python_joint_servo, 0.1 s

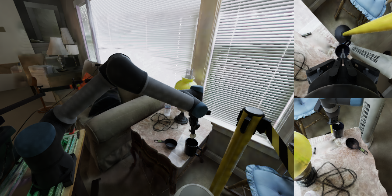R joints -188 -37 65 -115 -103 13, 773 -26 177, -9 -22 -97, -33 -91 24, 3. Camera 258 -466 732, 34 82 -45, 92 -39 0
arm.servo_j([-3.276, -0.644, 1.140, -2.008, -1.805, 0.225])
arm.gripper.move(0.003)

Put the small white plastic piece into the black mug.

arm.servo_j([-3.278, -0.638, 1.148, -2.023, -1.805, 0.223])
arm.gripper.move(0.000)
